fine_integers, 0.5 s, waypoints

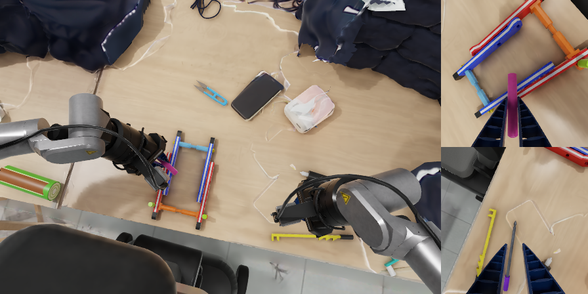R 259 -299 123, -13 22 -97, 86 50 0, 22. L 294 69 60, 1 -43 -90, -83 50 -24, 14. Camera 189 -120 911, 21 6 -98, 26 -97 0
25867,-29906,12350,-14516,-25273,-1836,2216,29375,6931,6042,13591,-25442,5742,1354

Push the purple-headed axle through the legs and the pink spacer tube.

25858,-29908,12333,-14578,-25291,-1853,2293,27712,2161,4134,18153,-19858,6255,0
